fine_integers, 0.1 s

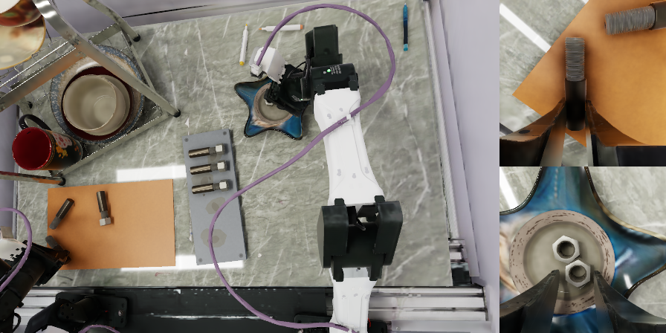R 542 -165 34, 21 66 -72, 95 -30 1, 39. L 130 406 20, 34 36 -87, 73 -68 1, 20. Camera 304 -194 707, 10 15 -98, 3 -99 -14
54205,-16515,3381,-20643,-15201,-8421,3949,12957,40556,2034,-26157,-11456,-7020,2043

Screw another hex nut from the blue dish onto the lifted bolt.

54194,-16318,3028,-20749,-15128,-8237,3886,12868,40454,1817,-26163,-11619,-6976,0
